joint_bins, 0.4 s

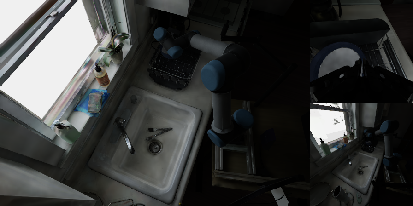R joints -234 -65 92 -123 -126 66, 369 -533 186, -43 -41 -81, -81 57 14, 4. Camera 450 453 1249, 5 -45 -89, -100 -6 -2

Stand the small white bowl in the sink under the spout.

143 112 137 133 121 146 1
